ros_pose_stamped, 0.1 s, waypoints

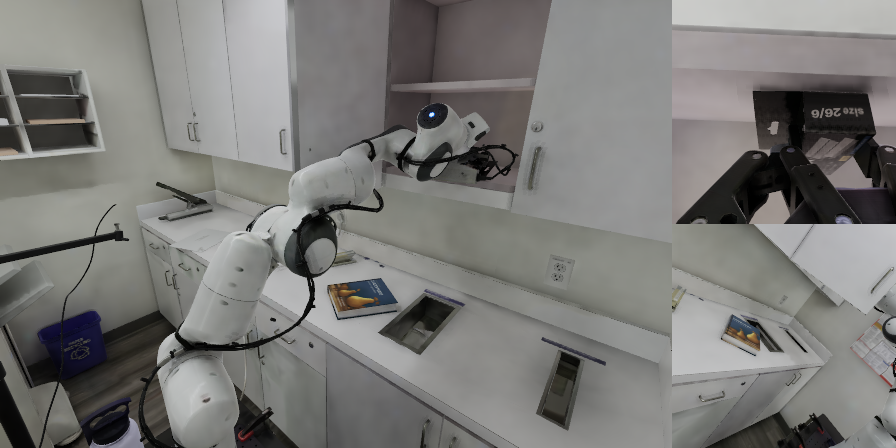R 852 -182 581, 89 -3 -45, 1 100 -3, 42. Camera -184 -505 755, 72 61 -35, 65 -76 0
pose: {position: {x: 0.8524, y: -0.1824, z: 0.5807}, orientation: {x: -0.003, y: 0.851, z: -0.017, w: 0.524}}
gripper: {position: 0.0425}

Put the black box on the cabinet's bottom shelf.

pose: {position: {x: 0.8671, y: -0.1796, z: 0.5670}, orientation: {x: -0.003, y: 0.851, z: -0.020, w: 0.524}}
gripper: {position: 0.0031}
